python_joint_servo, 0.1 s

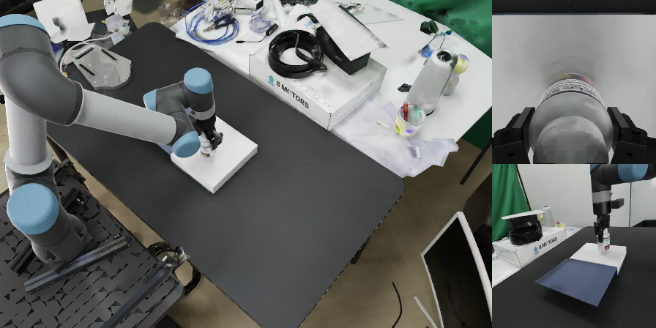R joints -204 -70 117 -137 -90 156, 526 -85 127, 0 0 -100, -1 100 0, 53. Camera -21 -758 1310, 40 37 -84, 67 -74 -1
arm.servo_j([-3.557, -1.220, 2.035, -2.388, -1.570, 2.716])
arm.gripper.move(0.053)

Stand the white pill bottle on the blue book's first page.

arm.servo_j([-3.552, -1.169, 2.037, -2.442, -1.571, 2.722])
arm.gripper.move(0.040)
